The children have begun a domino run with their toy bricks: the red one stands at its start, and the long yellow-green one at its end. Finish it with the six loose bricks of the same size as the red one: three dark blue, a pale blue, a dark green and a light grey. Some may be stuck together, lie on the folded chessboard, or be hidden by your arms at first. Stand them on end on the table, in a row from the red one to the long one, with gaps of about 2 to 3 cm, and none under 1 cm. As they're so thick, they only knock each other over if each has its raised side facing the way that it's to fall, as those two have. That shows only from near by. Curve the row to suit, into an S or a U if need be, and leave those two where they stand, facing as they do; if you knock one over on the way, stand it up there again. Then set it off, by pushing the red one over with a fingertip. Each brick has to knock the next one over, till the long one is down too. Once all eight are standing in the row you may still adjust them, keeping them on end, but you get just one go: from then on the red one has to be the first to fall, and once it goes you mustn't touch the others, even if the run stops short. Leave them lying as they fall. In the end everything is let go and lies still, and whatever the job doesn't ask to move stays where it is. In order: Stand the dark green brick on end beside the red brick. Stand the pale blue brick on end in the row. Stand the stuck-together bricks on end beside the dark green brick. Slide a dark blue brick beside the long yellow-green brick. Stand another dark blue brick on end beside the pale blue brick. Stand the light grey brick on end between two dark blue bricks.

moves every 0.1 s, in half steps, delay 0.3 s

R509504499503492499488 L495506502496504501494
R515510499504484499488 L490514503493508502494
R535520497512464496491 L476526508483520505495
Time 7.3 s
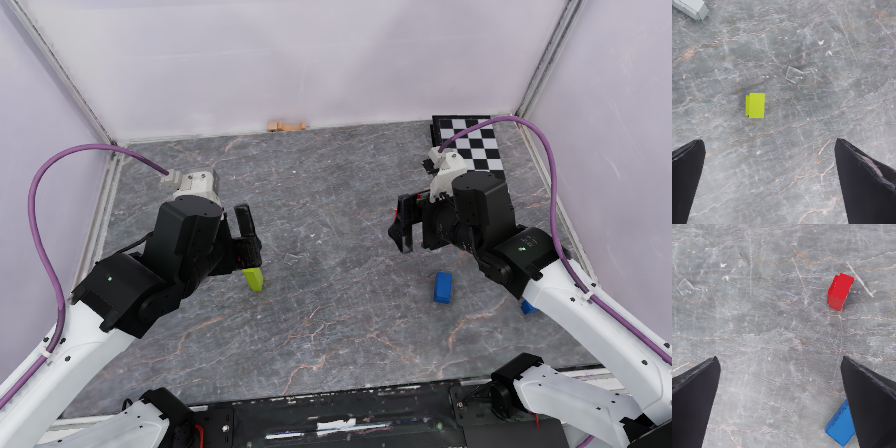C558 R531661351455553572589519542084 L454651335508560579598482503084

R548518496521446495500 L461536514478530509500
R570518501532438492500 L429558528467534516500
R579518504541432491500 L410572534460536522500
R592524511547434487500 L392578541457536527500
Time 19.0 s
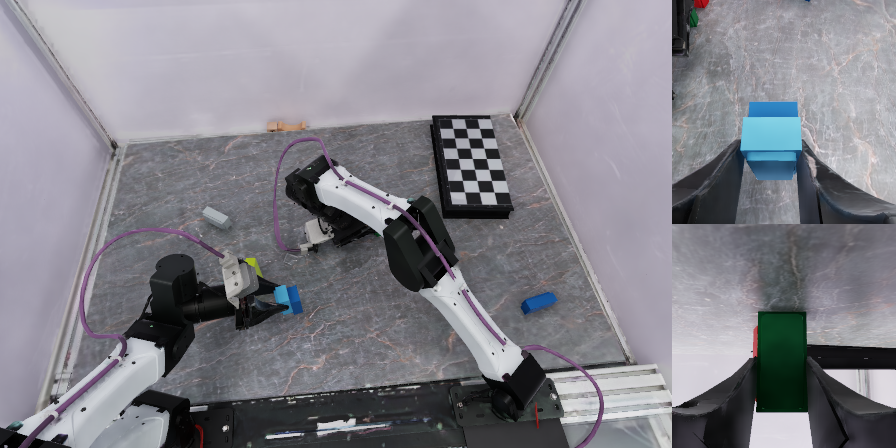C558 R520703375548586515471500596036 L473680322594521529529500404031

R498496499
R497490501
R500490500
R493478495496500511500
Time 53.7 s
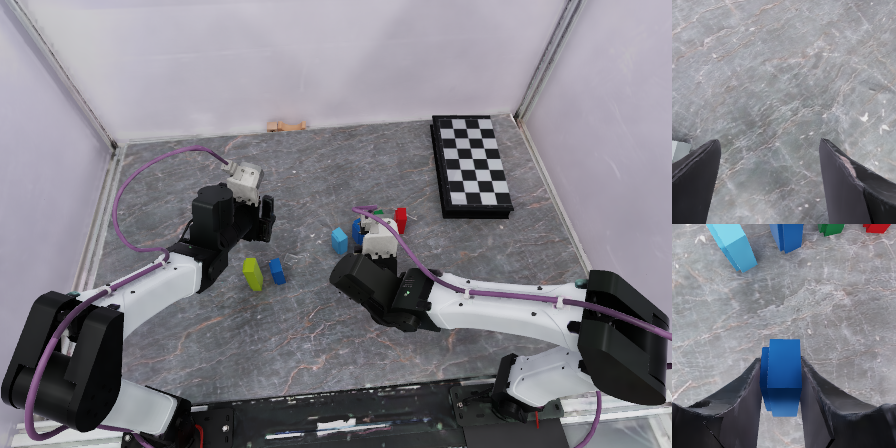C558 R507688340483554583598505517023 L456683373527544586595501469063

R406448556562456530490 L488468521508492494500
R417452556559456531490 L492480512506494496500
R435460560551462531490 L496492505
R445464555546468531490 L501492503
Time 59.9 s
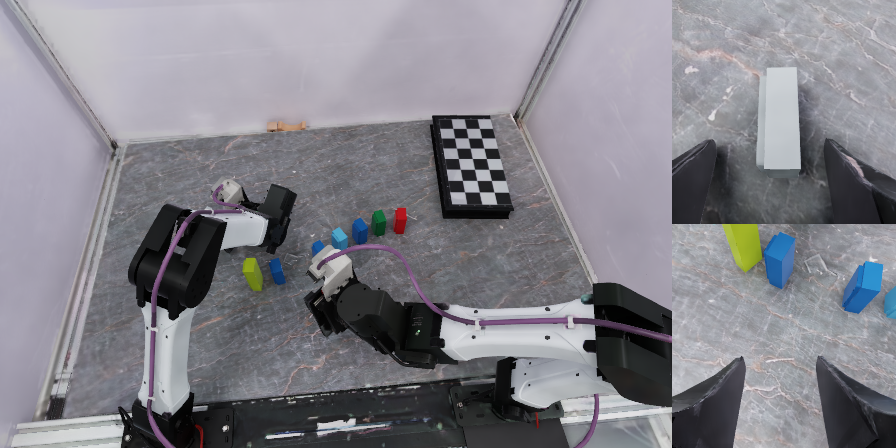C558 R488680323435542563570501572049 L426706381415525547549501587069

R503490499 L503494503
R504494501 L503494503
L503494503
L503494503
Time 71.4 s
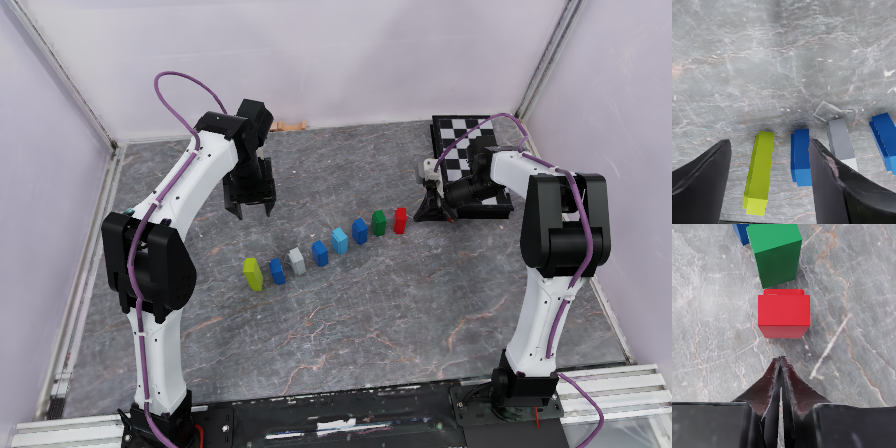C558 R541698377415553500500500600000 L454682372494597523599502517049

L501490509505500498500
L501496503
hold
hold
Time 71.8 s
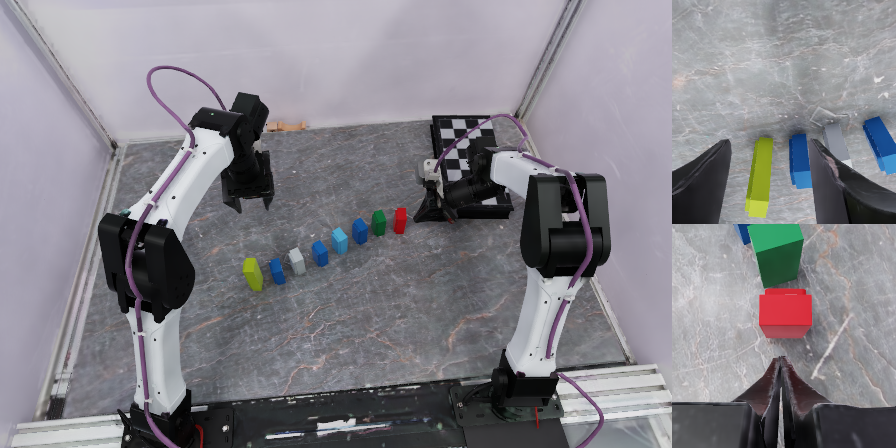C558 R541699377415553500500500600000 L453680375496596527599500516049

hold
R490494503
R479490505
R468486508498502499500
R461482509
R453476507
R451472508
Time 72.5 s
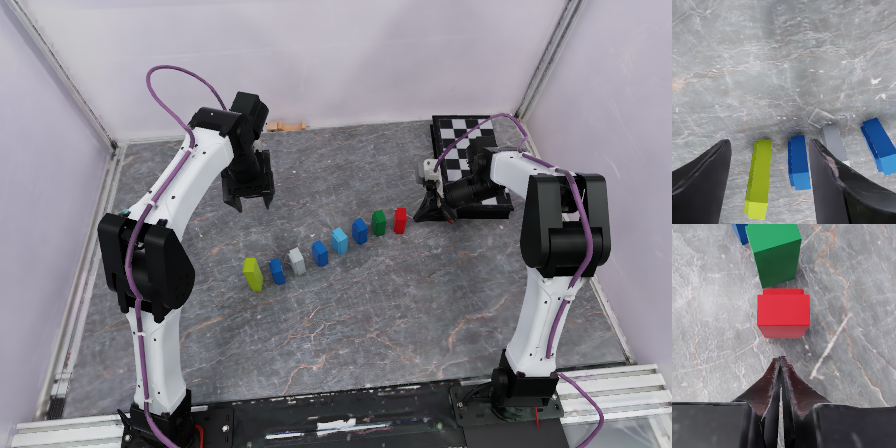C558 R540698377415552501501501600000 L453680375496596527599500516049

R454472509
R456470512506502500500
R455472508508500501500
R454472503509500499500
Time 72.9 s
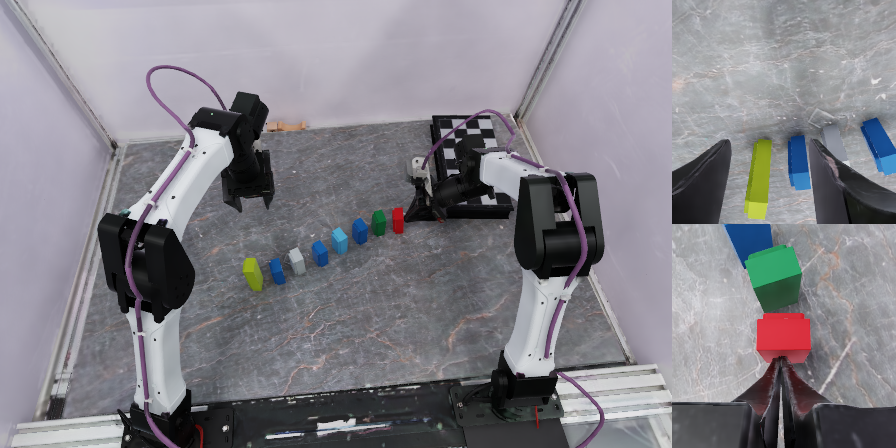C558 R534698377415552499501504600000 L453680375496596527599500516049

R466474501507500498500
R480476503507500498500
R490476509508502501500
R497476509508502501500
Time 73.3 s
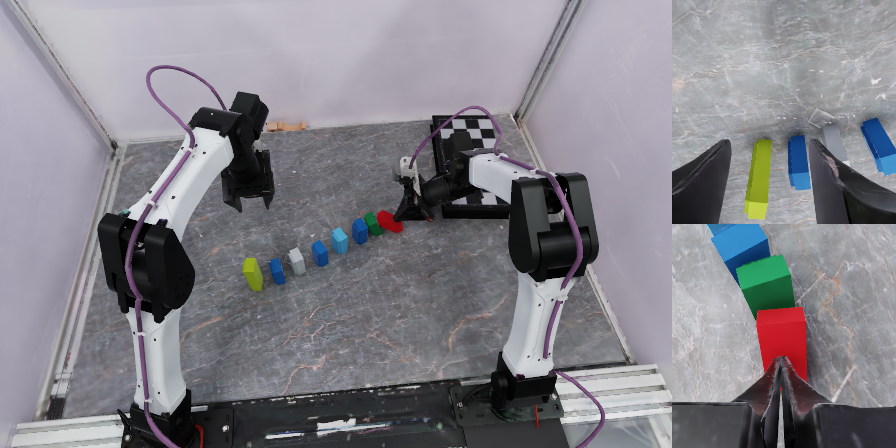C558 R527698376415553498500504600000 L453680375496596527599500516049

R509456503506500500500
R523434500
R546404489501496498500
R565380485500494500500
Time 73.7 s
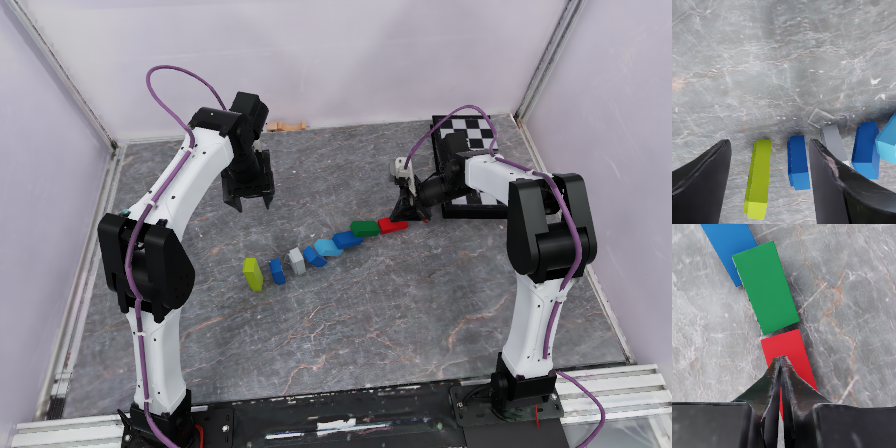C558 R527698377415552498500504600000 L453680375496596527599499516049

R565386497504498499540
R555404500508500501540
R527440495506498502537
R510462495503496503507
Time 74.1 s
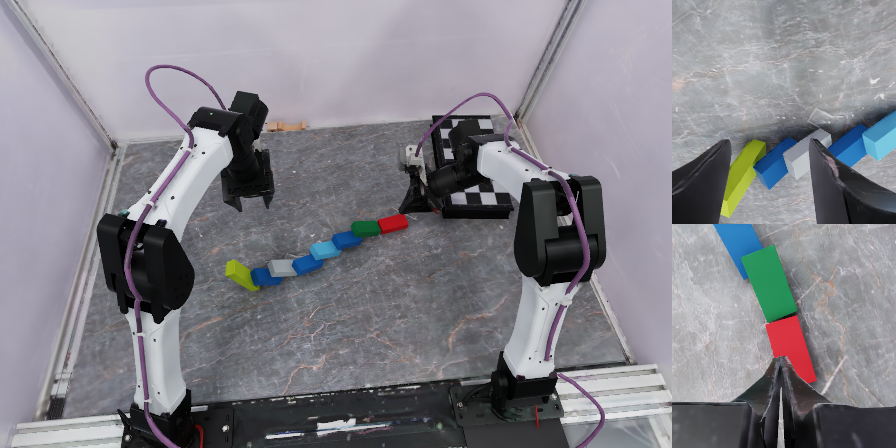C558 R535685378416554499501503600007 L453679375496596528599499516049

R500474494503494503500
R497474497505496504500
R497476501506496502500
R497478503506498502500
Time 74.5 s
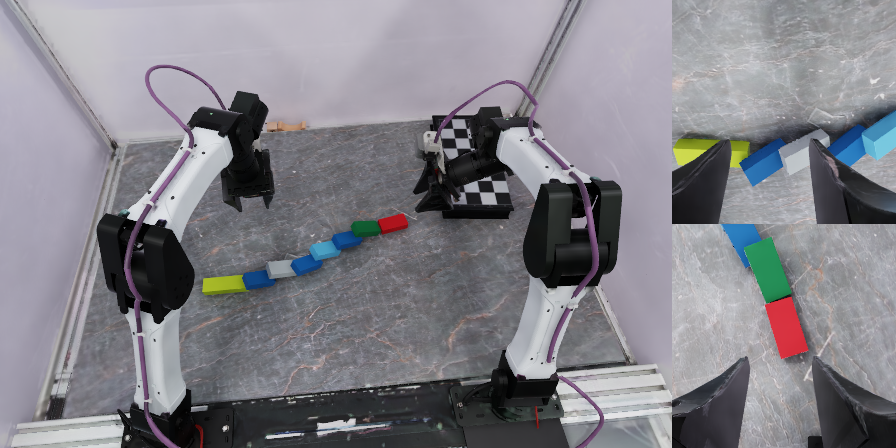C558 R539680377416554500502503600044 L453679375496596528599499516049

R497478503505498504500
R497484503
R498488499
R497490501
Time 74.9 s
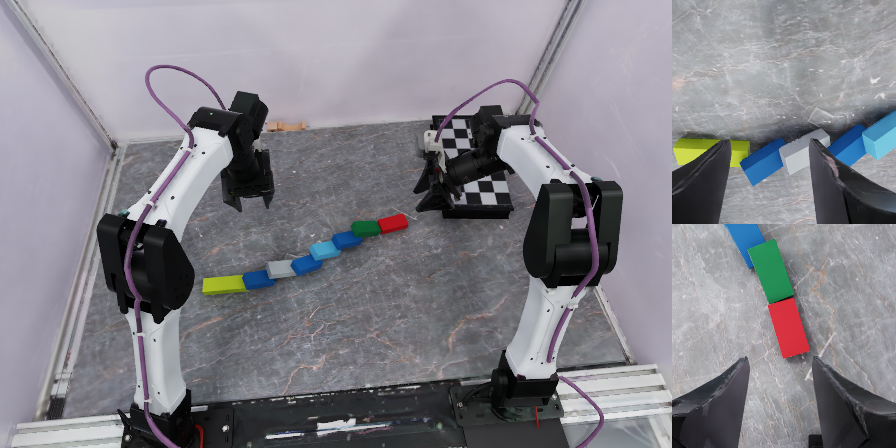C558 R539679377416554499501502600044 L453679375496596528599499516049

R498494499
R500496500
R500496500
hold
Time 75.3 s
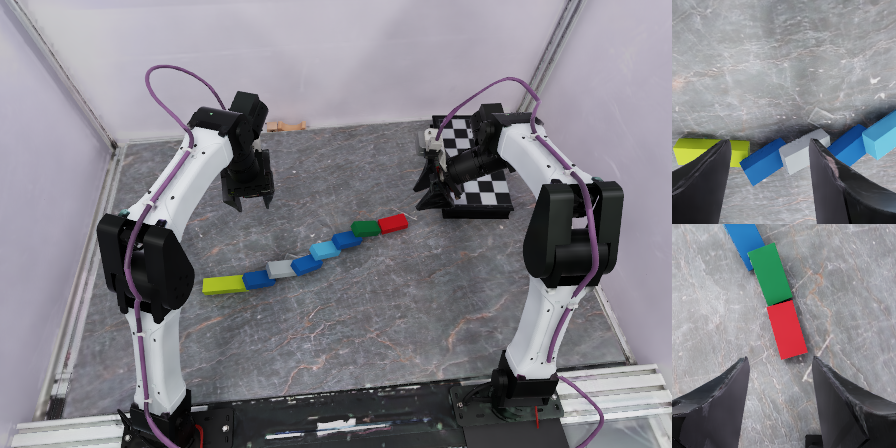C558 R538678377415553499500502600044 L453679375496596528599499516049

hold
hold
hold
hold
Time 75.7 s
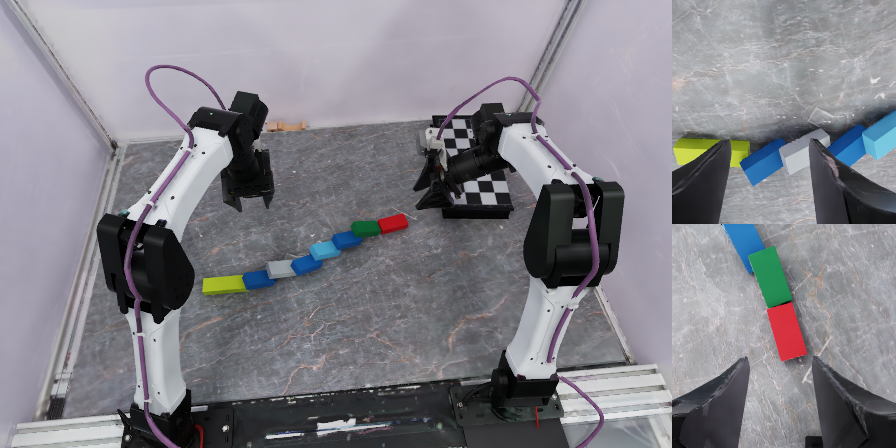C558 R538677377415552499500501600044 L453679375496596528599499516049

hold
hold
hold
hold
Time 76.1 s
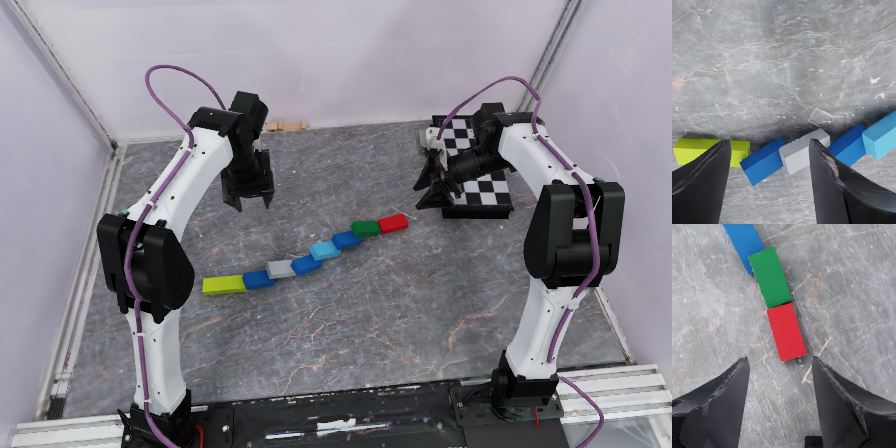C558 R538677377415552500500501600044 L453679375496596528599499516049

hold
hold
hold
hold
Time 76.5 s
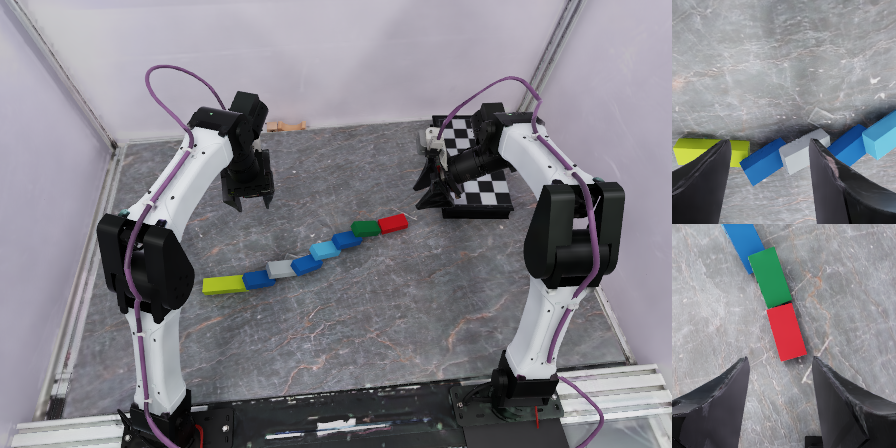C558 R538677377415552500500501600044 L453679375496596528599499516049

hold
hold
hold
